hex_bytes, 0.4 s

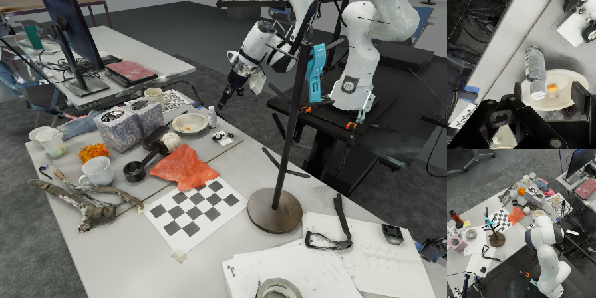R -5 520 933, -43 89 12, -29 -1 -96, 61. Camera 657, 0 64 77, 100 0 0

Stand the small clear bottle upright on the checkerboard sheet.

8027FE7F37EE80A7FE4D6
